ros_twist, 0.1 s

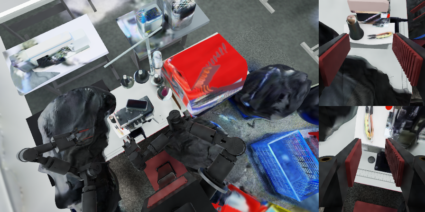R 411 109 200, 61 12 -78, 20 -98 0, 32. L 555 286 357, 3 -65 -76, -100 -5 0, 56. Camera 231 -78 1467, 21 -13 -97, -51 -86 0

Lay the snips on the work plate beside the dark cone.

right_twist: {linear: {x: -0.020, y: -0.025, z: 0.026}, angular: {x: -0.03, y: -0.01, z: -0.04}}
right_gripper: {position: 0.032}
left_twist: {linear: {x: 0.000, y: 0.000, z: 0.000}, angular: {x: 0.00, y: 0.00, z: 0.00}}
left_gripper: {position: 0.057}
